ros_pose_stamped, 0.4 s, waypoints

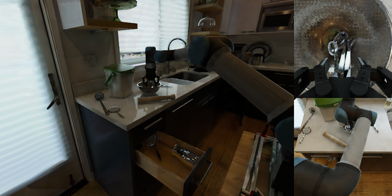R 870 -167 63, 3 -4 -100, -74 -67 1, 55. Camera 156 657 393, 63 -68 -36, -74 -67 -2
pose: {position: {x: 0.8702, y: -0.1672, z: 0.0632}, orientation: {x: 0.914, y: -0.405, z: 0.021, w: 0.013}}
gripper: {position: 0.0546}

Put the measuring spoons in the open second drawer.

pose: {position: {x: 0.8702, y: -0.1675, z: 0.0632}, orientation: {x: 0.914, y: -0.406, z: 0.021, w: 0.013}}
gripper: {position: 0.0147}
